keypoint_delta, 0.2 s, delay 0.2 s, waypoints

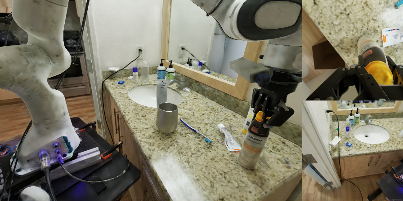R 309 242 348, -1 100 0, 17 0 98, 39. Camera 392, 1 43 90, 100 -2 0

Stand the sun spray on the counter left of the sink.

R502498500508501537494501461
